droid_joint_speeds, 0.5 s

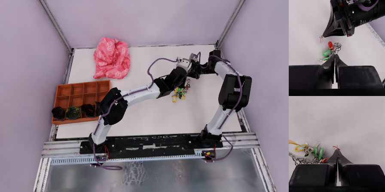R joints -10 108 76 -39 -59 -69, 409 -243 107, 31 82 -48, 94 -35 1, 2. L joints -60 120 98 -4 -15 -22, 326 -204 174, 66 -62 -42, -58 -78 24, 2. Camera -177 47 947, 47 -2 -89, -5 -100 0

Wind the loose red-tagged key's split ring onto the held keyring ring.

[0.00, 0.00, 0.00, 0.00, 0.00, 0.00, 1.00, -0.06, -0.06, 0.12, -0.42, 0.07, 0.36, 1.00]
